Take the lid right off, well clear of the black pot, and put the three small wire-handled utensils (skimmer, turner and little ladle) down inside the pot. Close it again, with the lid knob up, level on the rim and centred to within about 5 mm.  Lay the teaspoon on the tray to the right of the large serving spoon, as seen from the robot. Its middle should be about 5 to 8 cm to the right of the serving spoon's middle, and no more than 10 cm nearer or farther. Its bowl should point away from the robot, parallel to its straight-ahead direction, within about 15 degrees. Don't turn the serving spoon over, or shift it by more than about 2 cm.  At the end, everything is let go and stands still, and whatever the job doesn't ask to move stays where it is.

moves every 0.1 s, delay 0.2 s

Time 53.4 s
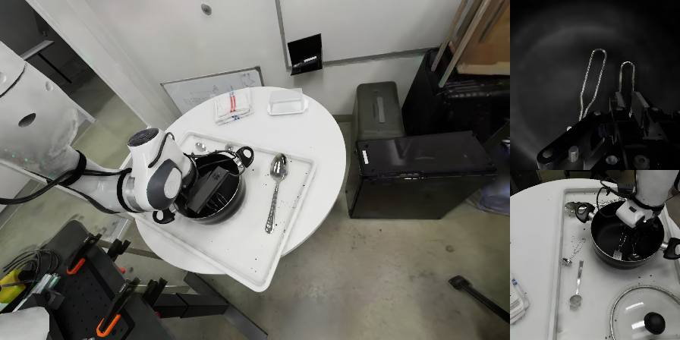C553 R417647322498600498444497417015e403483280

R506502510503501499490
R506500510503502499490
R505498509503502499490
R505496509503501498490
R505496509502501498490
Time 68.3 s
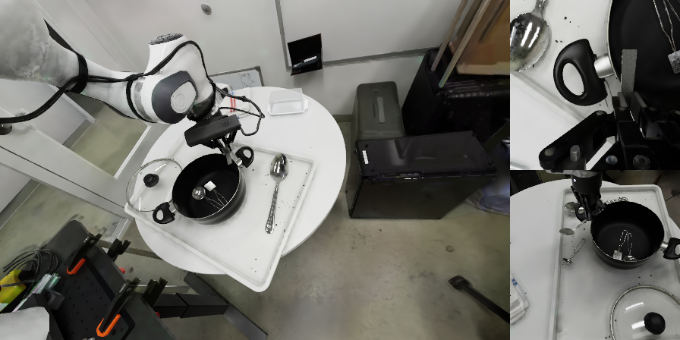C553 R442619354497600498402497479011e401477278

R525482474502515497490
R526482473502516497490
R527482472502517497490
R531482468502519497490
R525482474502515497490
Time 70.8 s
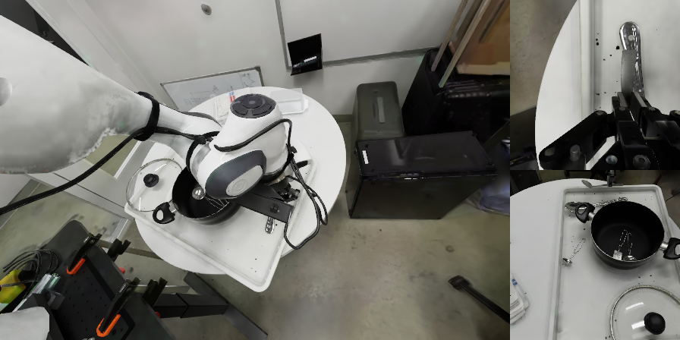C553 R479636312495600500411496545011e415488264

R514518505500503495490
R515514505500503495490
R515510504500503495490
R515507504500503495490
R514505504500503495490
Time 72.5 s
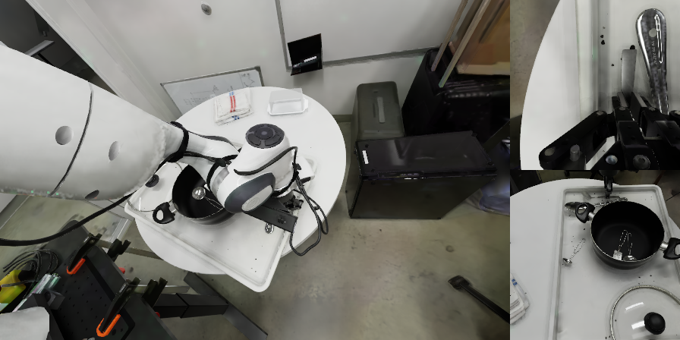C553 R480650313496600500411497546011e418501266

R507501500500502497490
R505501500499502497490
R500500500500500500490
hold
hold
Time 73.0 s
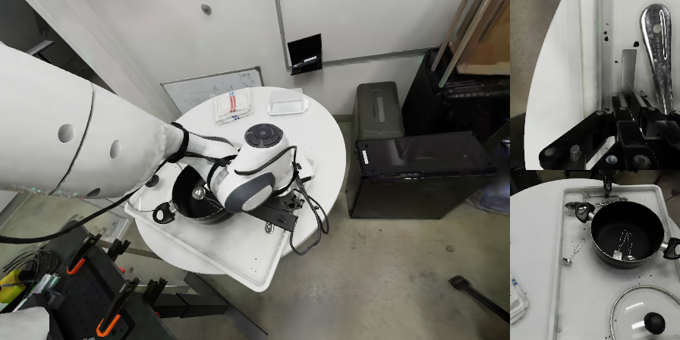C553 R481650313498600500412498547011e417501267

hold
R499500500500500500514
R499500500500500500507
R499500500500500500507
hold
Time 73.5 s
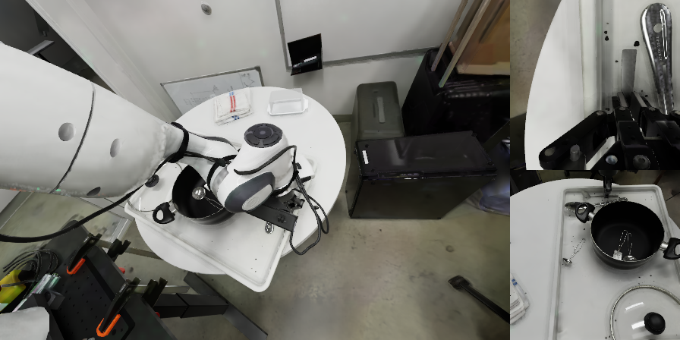C553 R481650313498600500412498547019e417501267

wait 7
R499486499
R500472499
R500450499
R500428498
R498410498500492501500
R494423496499493502500
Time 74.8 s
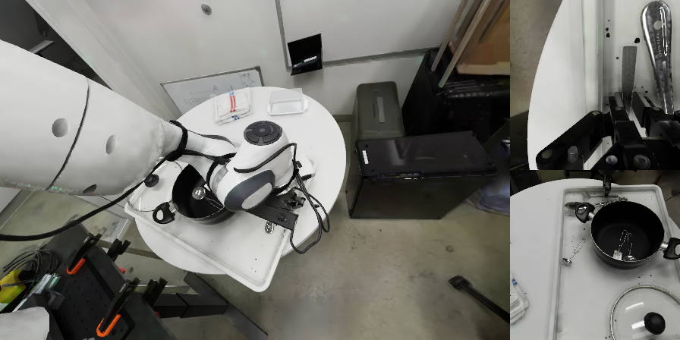C553 R483645314500600501412499547017e417497266

R490420494499486502500
R478432504499481502500
R468439516499476502500
R460453525499476502500
R458466530499478501500
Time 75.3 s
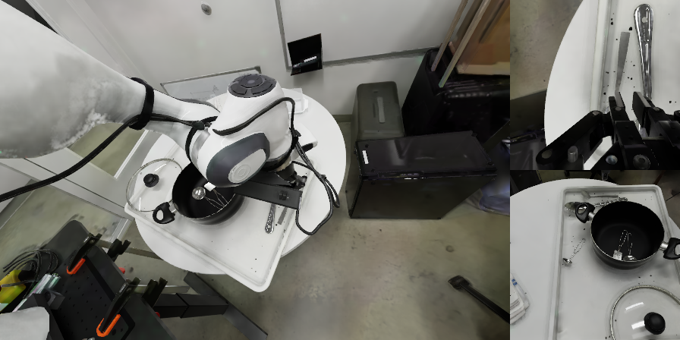C553 R483623318500600502406499533017e413483264

R459475530498480501500
R470481518498485500500
R472483519498486500500
R472483520498485500500
R470482526499484500500
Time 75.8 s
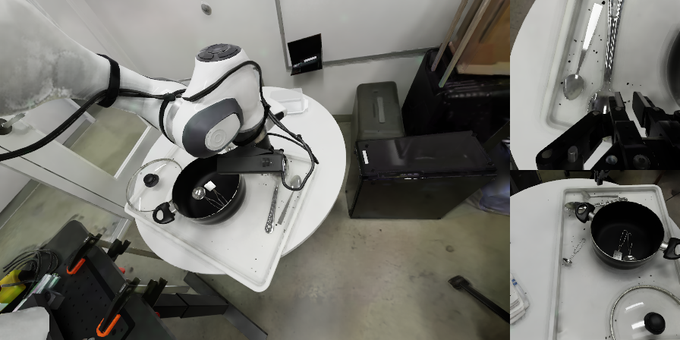C553 R471619331499600502401498512017e409478267

R475482520499487500500
R474483521498487499512
R474484523498486499512
R471484527498484499509
R477484521498487500500
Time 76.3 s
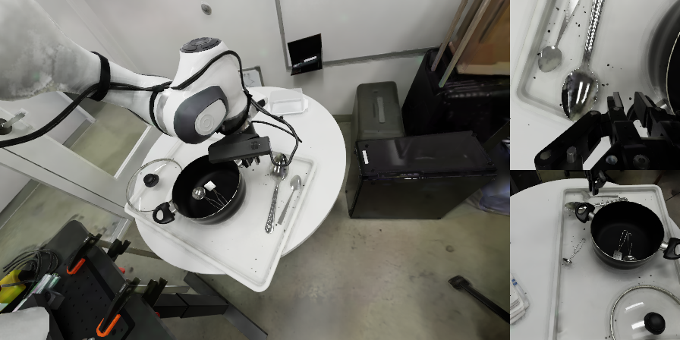C553 R462618342499600502400499497029e406478271

R477485523498487500500
R478485526498486499500
R476485531499484499500
R482487526499487499500
R480488528499487499500
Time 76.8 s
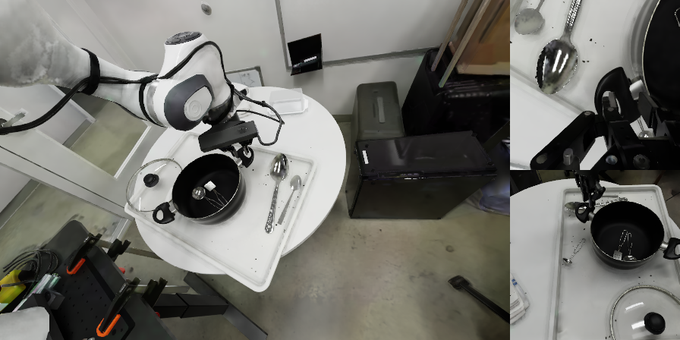C553 R452617352499600502402499482030e404478275

R480490530498486499500
R477491535498484499500
R483491529499487500500
R482493531499487500500
R481494532499486500500
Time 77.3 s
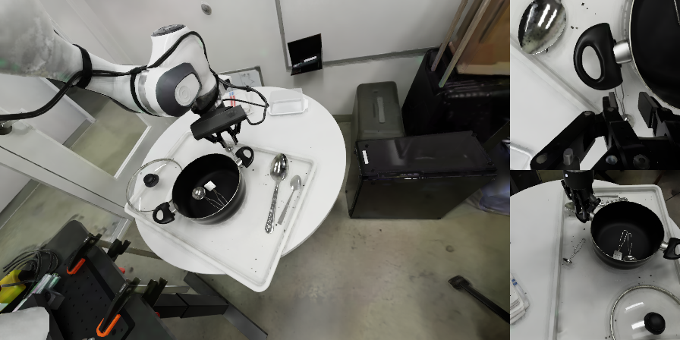C553 R442616363499600501405499468030e401479280

R478495536499484499500
R484494529499487499500
R487506525499490499500
R491518521499492499500
R493528520499492499500
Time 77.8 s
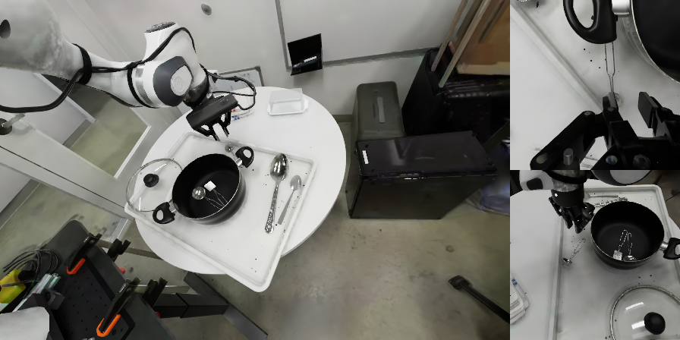C553 R434618374499600501411500455030e399484285

R496534516499494499500
R500534514500495499500
R505529513500497498500
R508522512501497498500
R509515512501497498500
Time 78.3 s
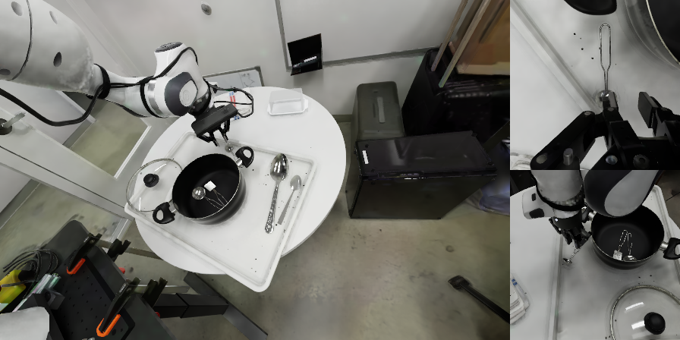C553 R429632376497600499413497451030e399493289

R509505511501497497500
R508502511501497497500
R507500510501497497500
R507500510501497497500
R507501509501498497500
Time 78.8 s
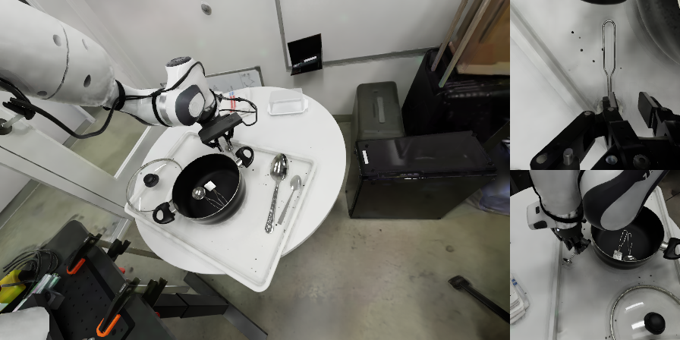C553 R430638377497600500413497451030e399500291

R507502509501498497500
R507502509501498498500
R506500509501498498500
R507497508501498498500
R507494508501497497500
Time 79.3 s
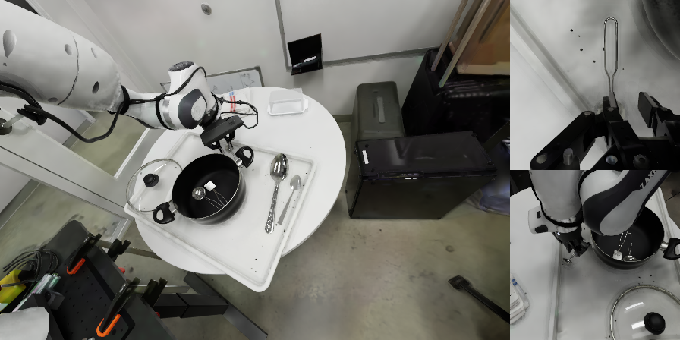C553 R429642378497600500413497451030e399503292

R507492508501497497500
R507491508500497497500
R506491507500497498500
R505492506
R503494502
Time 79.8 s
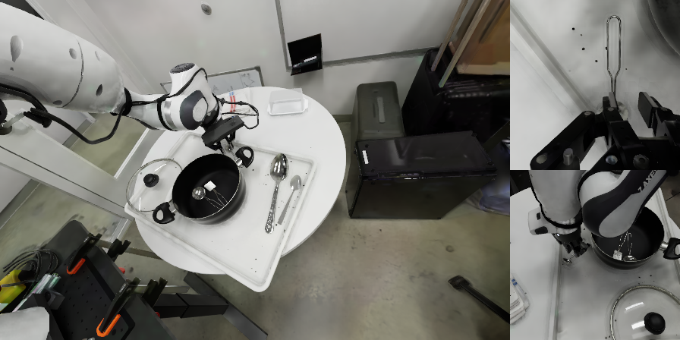C553 R430642379498600500413499450030e398504293

R502496499
R500498497
R500498497
R499498497
R499498498
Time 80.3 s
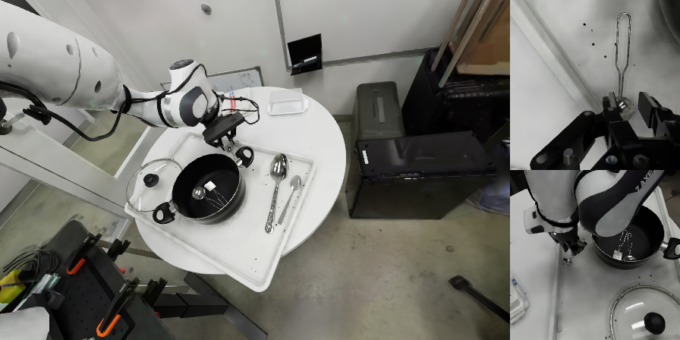C553 R432641380500600500414500448030e398504293

R499498499
R499498499
R499498499
R499498500
R499498499
R499499499
R498499499
R498500499
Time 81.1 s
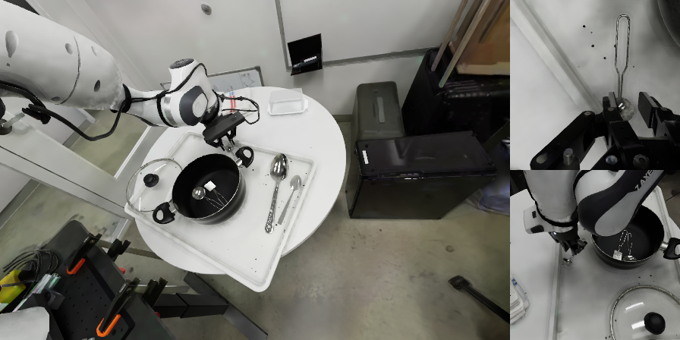C553 R432640380500600500414499448030e398504293

R498500499
R499508498
R501515497
R502520496
R502520498501499500500
R502521500
R502520504
R503520507
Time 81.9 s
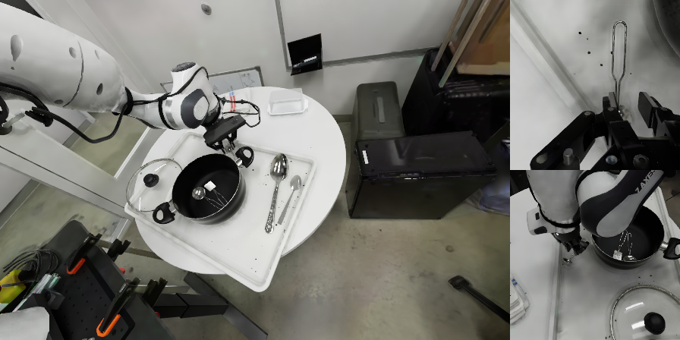C553 R431643377499600498415498448030e398505293

R503518508503500499500
R504518510503500499500
R505518510503500499500
R505517511503500499500
R505516510503500499500
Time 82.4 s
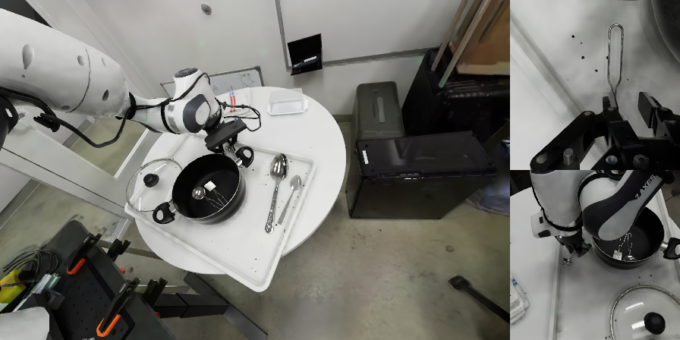C553 R431646376498600497415497448030e398507293

R505515510503500499500
R505514509503500499500
R505512509503500499500
R505511509503500499500
R504511509503500499500
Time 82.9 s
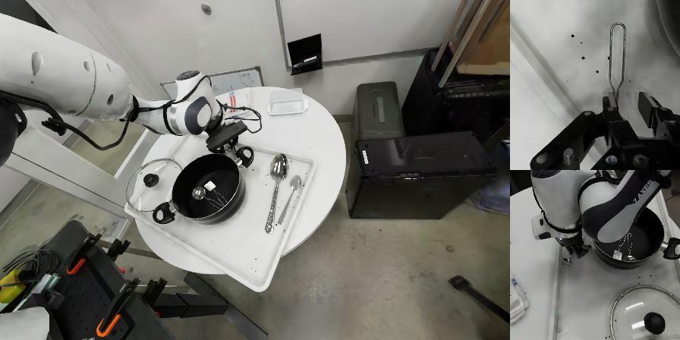C553 R431648377498600497414497448030e398509293

R504510509503500499500
R503510508503500499500
R503508506
R502504504
R501502502
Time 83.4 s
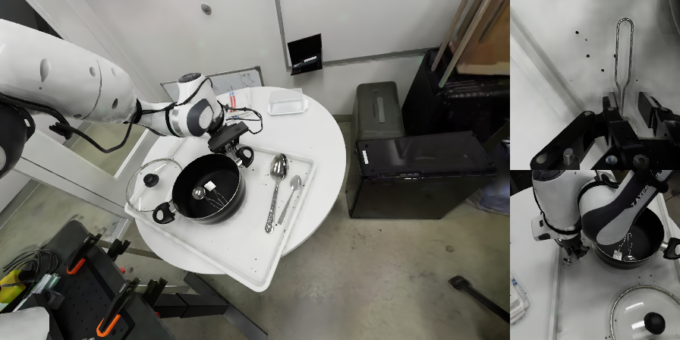C553 R432650379499600500414499448030e398511294

hold
R499501498
R499501498
R499501498
R499501498
R499501498
R499501498
R499501498
R499501498
R499501498500500500470
R499501498500500500470
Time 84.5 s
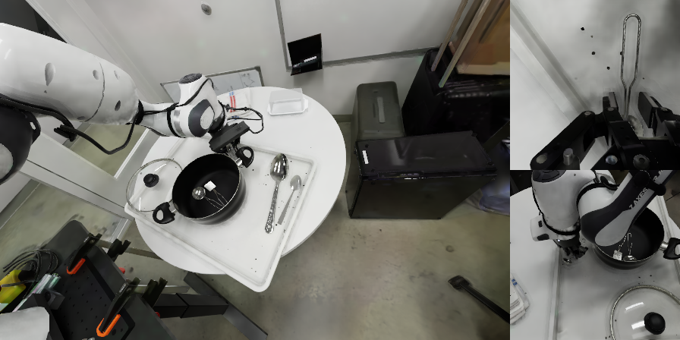C553 R432650379500600500414500448030e398513294

R498502497499500500473
R497502496499500501483
R496502496498500501492
R496502496498500501495
R496502496498500501495
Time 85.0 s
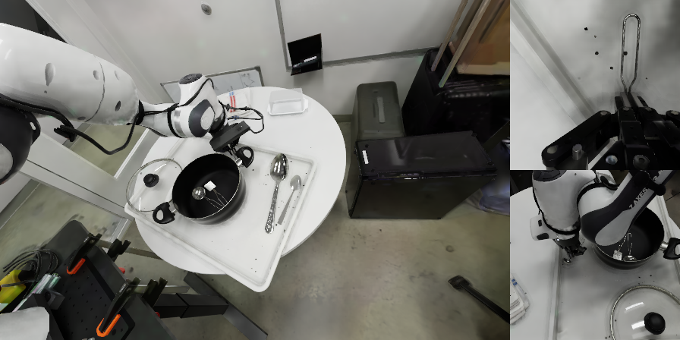C553 R433650380500600501414501448005e398512294

R496502496498500501495
R496502496
R496502496
R496502496
R496502496
R496488496
R496474496
R494452499
R493430503
R492410508
R494421504
R492419502
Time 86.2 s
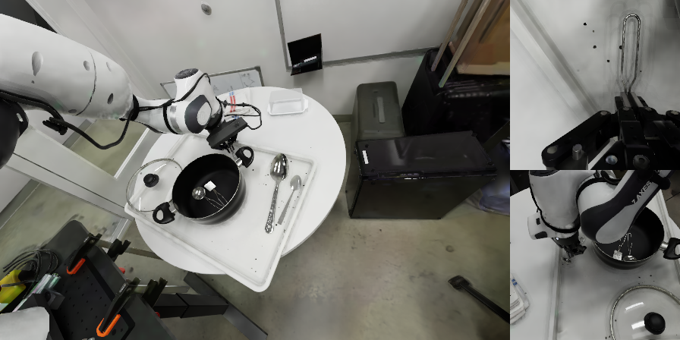C553 R432642382500600501415501447005e397506293

R489425485499503501495
R487426471499504502495
R488441454499505502495
R489455444499505501495
R490468440500506501495
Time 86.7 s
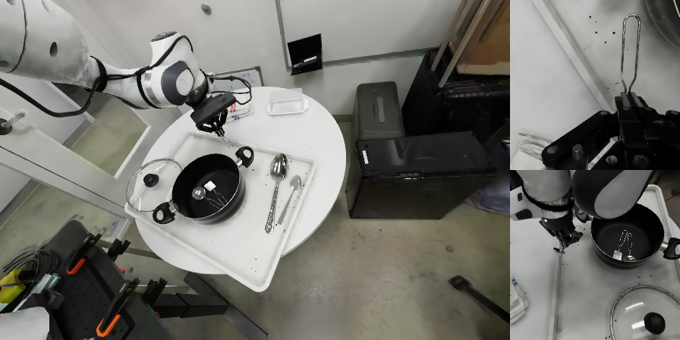C553 R430621380500600500415500447005e396489289

R490476454500505501495
R491479455500505500495
R492479456501505499495
R493478452501505499495
R496477461501504498495
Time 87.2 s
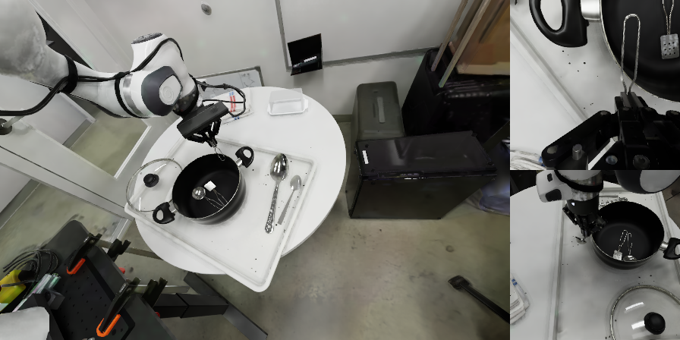C553 R426619363498600499413498450005e397476282

R498480460501504498495
R499484459501504497495
R498489454501504497495
R500487465501503497495
R501498473501503497495
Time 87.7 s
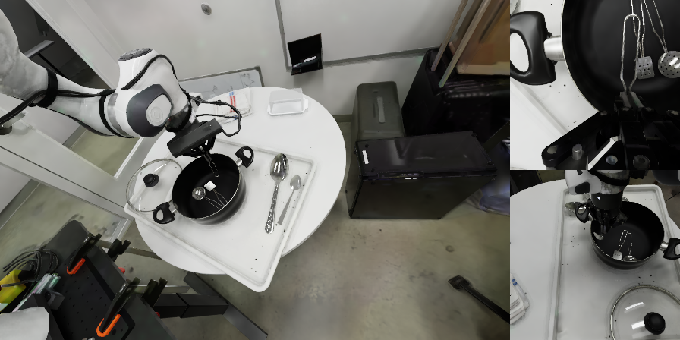C553 R423620349497600500412497453005e397471277

R502509482501502497495
R502520486501502497495
R502531493501502497495
R502538500
R503538506
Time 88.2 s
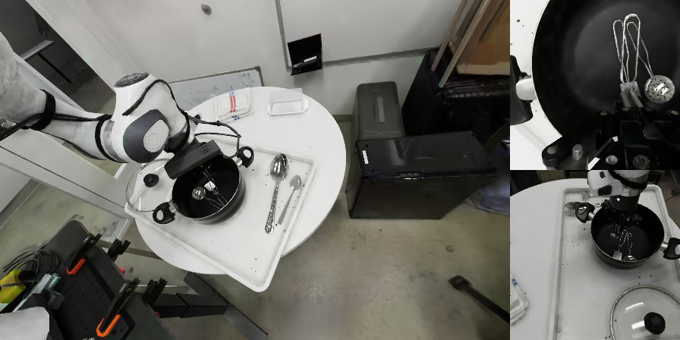C553 R422627338498600499411498455005e398472276

R506529511
R509523514501501497495
R511518515501501497495
R512514515501501497495
R511511515502501497495
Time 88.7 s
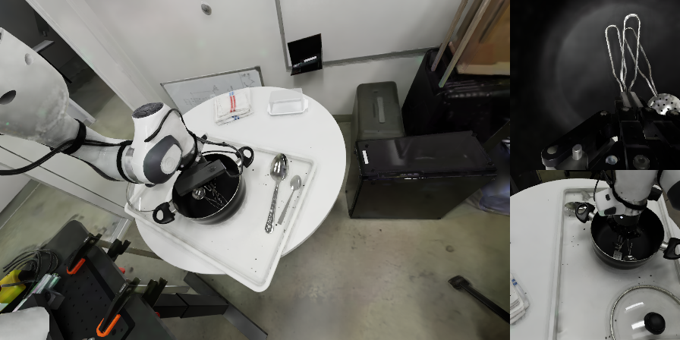C553 R420641336497600499411497455005e400481281

R511508514502501497495
R510506513502501497495
R510504513502501497495
R510503513502501497495
R509502513501501497495
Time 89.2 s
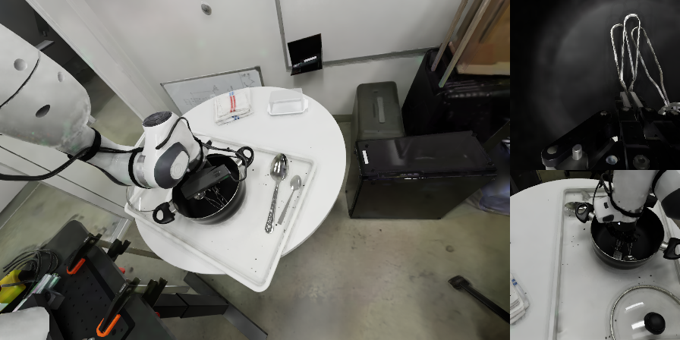C553 R420647336497600499411497455005e401486284

R509501513501501497495
R509499513501501498495
R508499512
R507499511
R507499511
